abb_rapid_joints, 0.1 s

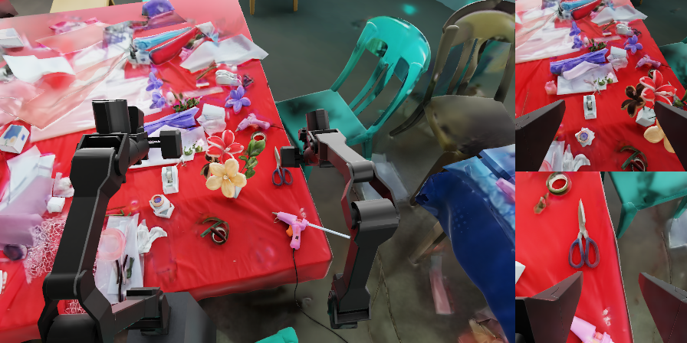R joints 5 107 71 -27 -1 5, 439 -187 177, 46 7 -89, 2 -100 -6, 54. L joints -1 70 74 -45 0 -1, 352 226 404, 76 -1 -64, 0 -100 1, 85. Camera -134 -24 975, 56 -1 -83, -3 -100 -1
T_ROB_R: MoveAbsJ [5.0,107.0,71.2,-26.8,-1.4,5.1], vmax, fine, tool0;
T_ROB_R: g_MoveTo 54.2;
T_ROB_L: MoveAbsJ [-0.8,69.9,74.5,-44.9,0.1,-0.8], vmax, fine, tool0;
T_ROB_L: g_MoveTo 85.3;

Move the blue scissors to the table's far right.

T_ROB_R: MoveAbsJ [4.0,94.2,66.5,-28.6,-1.1,3.7], vmax, fine, tool0;
T_ROB_R: g_MoveTo 67.7;
T_ROB_L: g_MoveTo 85.8;
